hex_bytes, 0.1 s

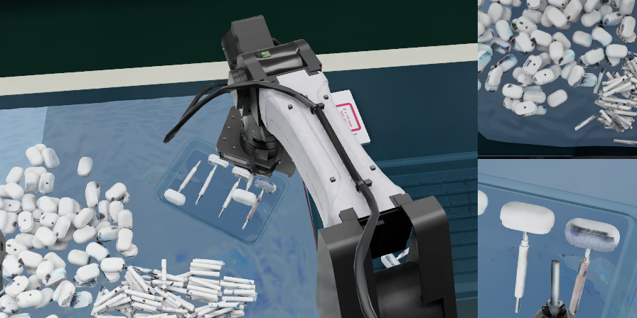R 23 713 410, -7 99 14, 95 11 -31, 5. L -260 493 196, -4 90 44, 100 -1 9, 94. Camera 805, 0 86 51, 100 0 0

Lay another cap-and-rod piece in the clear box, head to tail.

7F37AB8067F37EE841FFF800800800800800800000
